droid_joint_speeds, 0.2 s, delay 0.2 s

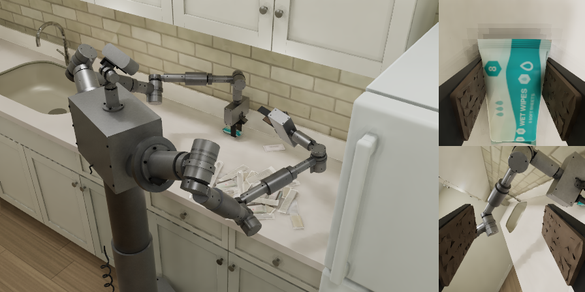R joints 139 -109 -53 -62 77 94 -20, 552 -44 303, 1 100 1, 50 0 -87, 51. L joints 21 94 -63 -34 -45 87 38, 657 264 21, 0 0 -100, -94 -33 0, 39. Camera -553 -1268 1275, 48 67 -56, 81 -59 0

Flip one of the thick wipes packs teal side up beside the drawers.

[0.00, 0.00, 0.00, 0.00, 0.00, 0.00, 0.00, 0.34, 0.01, 0.00, 0.00, -0.01, 0.01, 0.00, 0.00, 0.55]
